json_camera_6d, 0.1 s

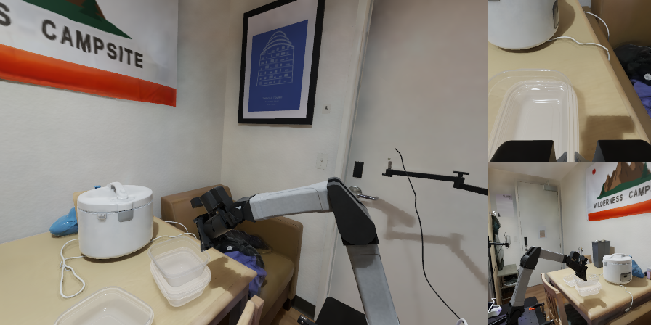R -132 284 645, -56 49 67, 74 -6 67, 7. Camera 520, 7 -99 -14
{"arm": {"position": [-0.132, 0.284, 0.645], "rotation": [-0.368, -0.871, 0.326, 0.743, -0.064, 0.667], "gripper": 0.007}}

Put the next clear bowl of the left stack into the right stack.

{"arm": {"position": [-0.133, 0.271, 0.651], "rotation": [-0.317, -0.900, 0.299, 0.753, -0.047, 0.657], "gripper": 0.000}}
